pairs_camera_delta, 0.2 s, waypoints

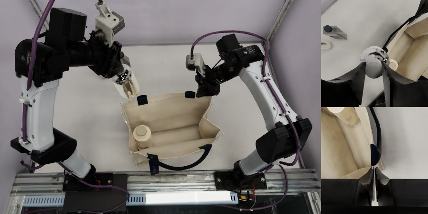R 139 -49 827, -68 33 65, 17 -80 58, 4. L -128 -125 663, 56 -20 80, 72 59 -36, 29. Camera 946, -3 -49 -87

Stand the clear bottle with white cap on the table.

R: position x=+0 y=+1 z=+0 rotation rx=+0.0 ry=-0.2 rz=-0.2 grip=-4 | L: position x=-10 y=-17 z=+10 rotation rx=+1.0 ry=+2.0 rz=+1.7 grip=-29
